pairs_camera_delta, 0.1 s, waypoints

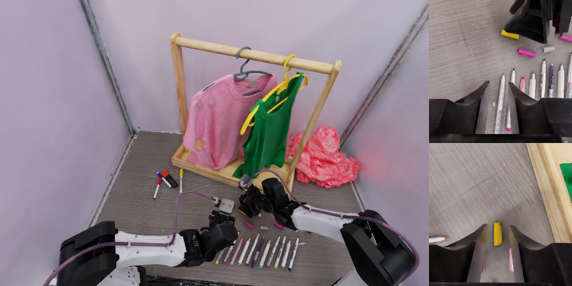R 115 248 870, -65 3 76, 60 -60 53, 32. L 44 307 781, 38 -16 91, 92 19 -35, 28. Camera 864, 1 -69 -73

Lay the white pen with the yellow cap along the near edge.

R: position x=-1 y=-16 z=-12 rotation rx=+3.1 ry=-1.1 rz=+1.1 grip=+1 | L: position x=-27 y=-32 z=+27 rotation rx=-0.4 ry=-4.6 rz=-2.0 grip=+1
